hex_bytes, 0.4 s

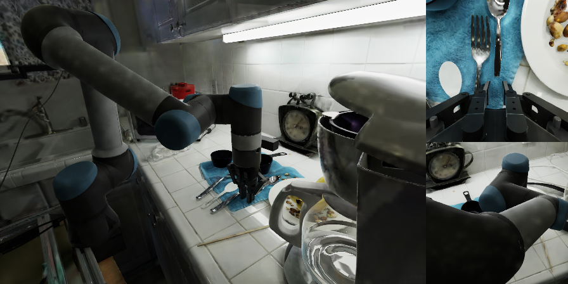R 67 378 496, -1 100 0, 66 1 -75, 19. Camera 402, -3 39 92, 100 8 0

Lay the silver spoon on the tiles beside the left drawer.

8538127E5800800800C6E
